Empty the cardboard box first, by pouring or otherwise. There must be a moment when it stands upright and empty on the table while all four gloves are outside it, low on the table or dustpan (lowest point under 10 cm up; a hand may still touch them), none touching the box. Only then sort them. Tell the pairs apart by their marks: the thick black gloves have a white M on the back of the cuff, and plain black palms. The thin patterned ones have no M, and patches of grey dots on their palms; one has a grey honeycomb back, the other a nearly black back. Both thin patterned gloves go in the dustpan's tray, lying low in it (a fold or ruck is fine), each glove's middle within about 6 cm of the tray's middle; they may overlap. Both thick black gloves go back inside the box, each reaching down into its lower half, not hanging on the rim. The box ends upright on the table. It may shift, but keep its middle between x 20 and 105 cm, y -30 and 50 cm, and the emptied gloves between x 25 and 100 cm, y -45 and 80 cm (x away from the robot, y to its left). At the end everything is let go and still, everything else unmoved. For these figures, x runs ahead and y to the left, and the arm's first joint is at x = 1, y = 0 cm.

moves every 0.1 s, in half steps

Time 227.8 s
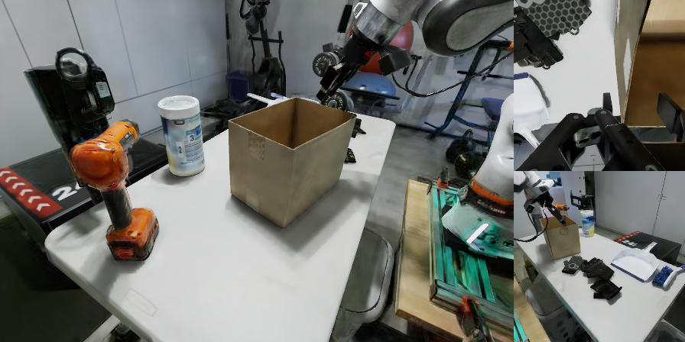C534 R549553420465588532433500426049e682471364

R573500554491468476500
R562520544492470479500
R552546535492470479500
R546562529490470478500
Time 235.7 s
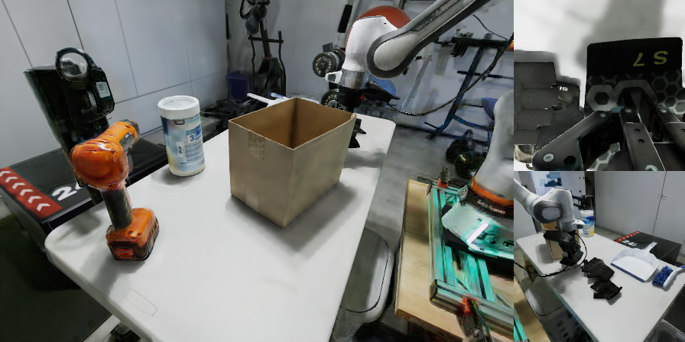C534 R575593440498600496486496401013e661468385

R510416509507504498490
R511448512507504498490
R512470514506504495490
R512480514506504494490
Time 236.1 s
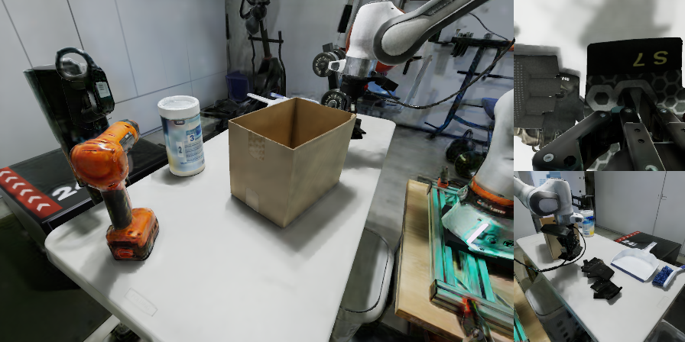C534 R575587439496600496486496401013e666468383

R510482514506502494490
R510482516508502496490
R506482514506502495490
R503486509
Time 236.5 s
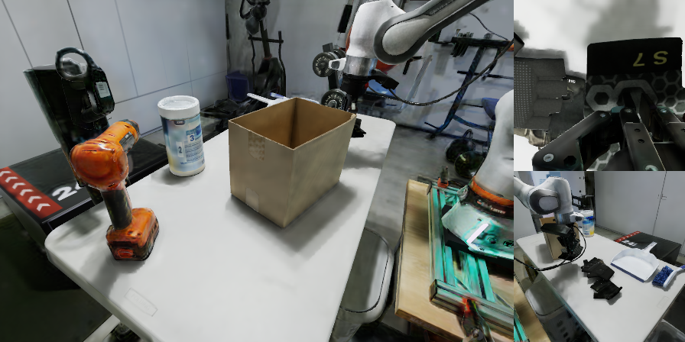C534 R576586441498600498485498401013e666468382

R503490505
R500496500
hold
hold
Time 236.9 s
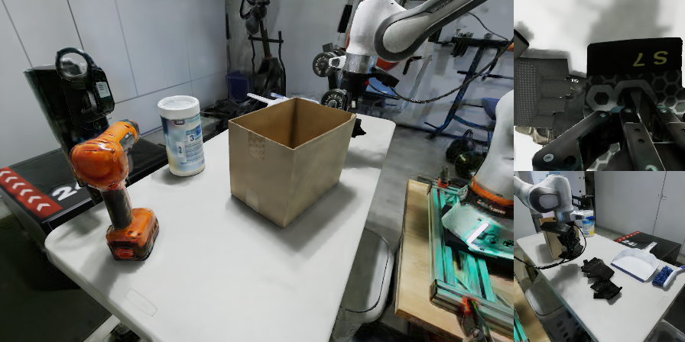C534 R576585441499600499485499401013e666468382

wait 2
R497502510
R494502521499498502490
R485504550499494502490
R476506576500488500490
R476510572500488500490
R470514583498488499490
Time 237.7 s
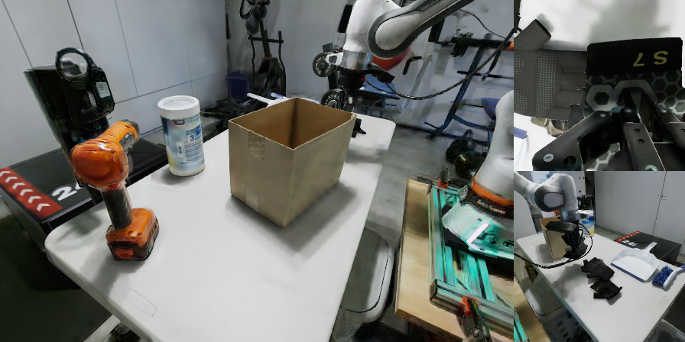C534 R575584449499600501488501401013e663468384

R465516587497486501490
R460514595497486501490
R456514602497484501490
R455516605497484501490
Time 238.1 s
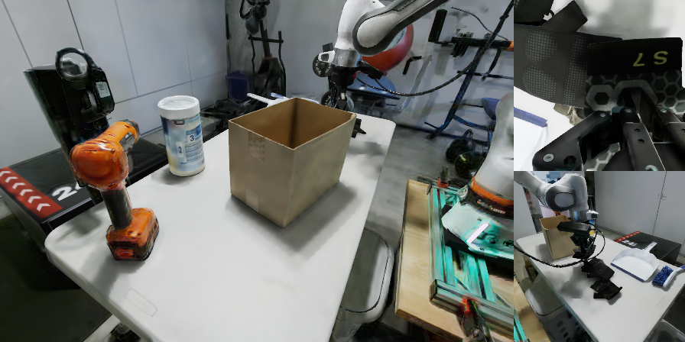C534 R572584461499600501494501400013e653468388

R455516605497484501490
R456518608498484499490
R458516608496484499490
R459516607496484499490
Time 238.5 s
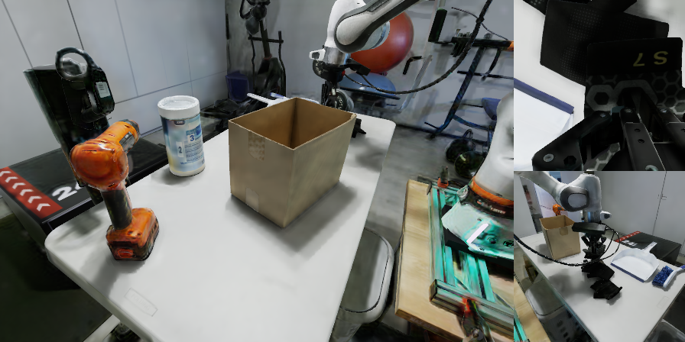C534 R567585475499600501500501400013e641471392

R458514608498484499490
R456514610498482499490
R456514608497482501490
R456514610497482501490
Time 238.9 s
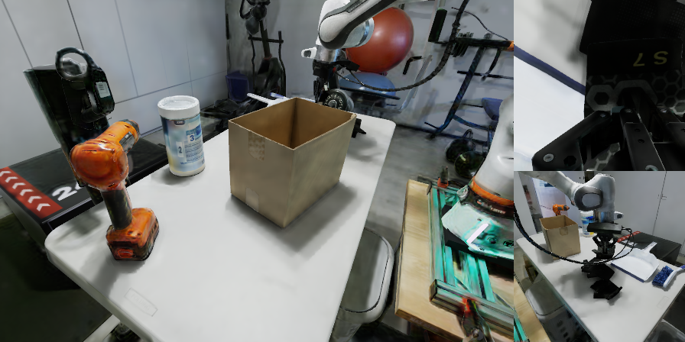C534 R564585488500600500507500400013e630476398

R453516611497482501490
R452516609499484502490
R450516608499482502490
R448516607499482502490
